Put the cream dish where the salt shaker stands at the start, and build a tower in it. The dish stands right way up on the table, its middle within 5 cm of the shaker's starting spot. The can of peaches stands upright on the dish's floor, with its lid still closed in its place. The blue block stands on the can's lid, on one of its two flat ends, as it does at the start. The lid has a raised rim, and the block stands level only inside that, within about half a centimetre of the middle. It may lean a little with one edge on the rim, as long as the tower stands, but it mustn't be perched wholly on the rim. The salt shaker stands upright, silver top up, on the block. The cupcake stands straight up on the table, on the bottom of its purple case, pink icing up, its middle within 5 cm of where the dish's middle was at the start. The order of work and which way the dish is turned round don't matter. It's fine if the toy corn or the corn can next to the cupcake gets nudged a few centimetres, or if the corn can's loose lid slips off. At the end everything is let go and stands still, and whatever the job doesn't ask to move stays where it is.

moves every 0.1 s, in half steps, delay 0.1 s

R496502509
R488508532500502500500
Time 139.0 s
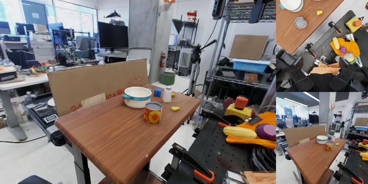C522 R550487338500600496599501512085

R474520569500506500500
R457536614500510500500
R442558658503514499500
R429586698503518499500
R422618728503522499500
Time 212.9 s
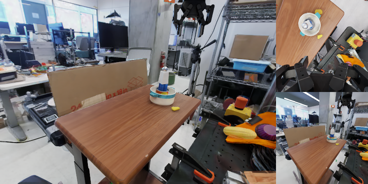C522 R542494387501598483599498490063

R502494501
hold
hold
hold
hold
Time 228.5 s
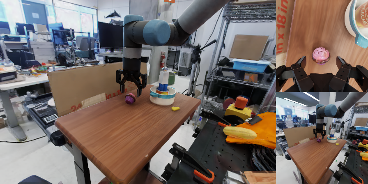C522 R490559392500600500592500460072

R500488504
R500492504
R501494503
hold
hold
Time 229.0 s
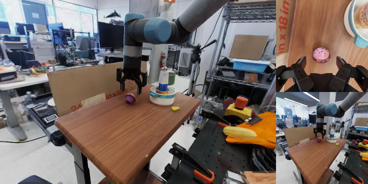C522 R490558393500600500591500459072

hold
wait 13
R500512500498498499491
R500520500498498499491
R500528500500496500491
R500530500
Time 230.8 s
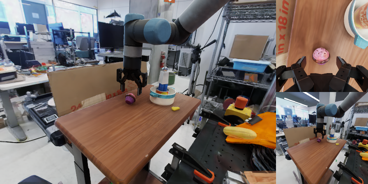C522 R490559393500600500592500460068

R499526502
R500524500
R500524500
R500520500
R500520500
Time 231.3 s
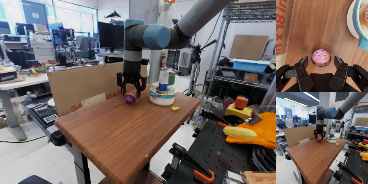C522 R490562393500600500592500461063

R500520500
R500520500
R500516500
R500514500
R500510500
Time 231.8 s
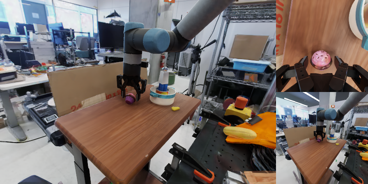C522 R490565393500600500592500461063

R500508500
R500506500
R500504500498500499460
R500502500498500499460
R500500500500500500460
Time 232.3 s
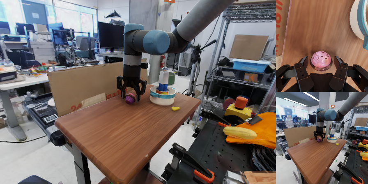C522 R490566393500600500592500461063

hold
R498498504500500500460
R499498502500500500460
R499488502500500500460
R499478502
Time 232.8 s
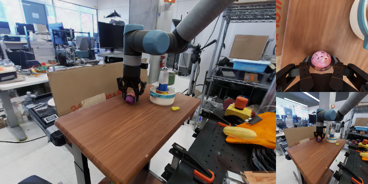C522 R490566393500600500592500461048

R500478504516500494490
R499478506532500488490
R500480509546500481490
R500484509555500478490
R501484507561500476490
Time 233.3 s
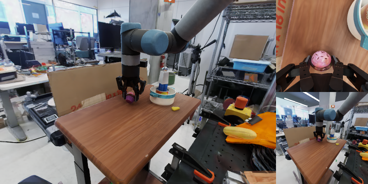C522 R490565393505599509592499461048

R501486507563502475490
R502488505563502475490
R504490506564502473490
R504492506564502473490
R505492504562502473490
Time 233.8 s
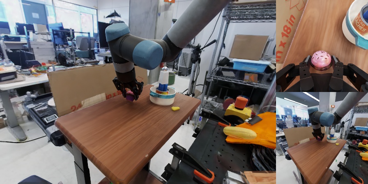C522 R491563395518590540592500461048

R505494504562500473490
R504494502562500473490
R504494502564500473490
R504492502564500473490
R504492502564502473490
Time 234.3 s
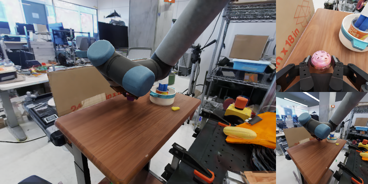C522 R491563396529569567592499460048

R501490503564502473490
R502492501547502481490
R500494500532500488490
R501496498518500493490
R500496500510500498490
